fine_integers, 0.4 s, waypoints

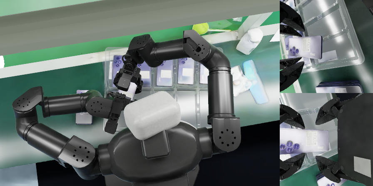R 298 60 70, -37 19 -91, 47 88 0, 78. L 265 75 91, 28 -15 -95, 47 88 0, 92. Camera 11 47 1700, 16 -3 -99, -17 -99 0
29802,6018,6977,-6533,-26387,-1388,7844,26519,7515,9087,6870,27471,-1084,9229

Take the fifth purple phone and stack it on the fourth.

28816,6185,8177,-6535,-26386,-1384,6516,26351,7527,8950,6890,27482,-1117,9220
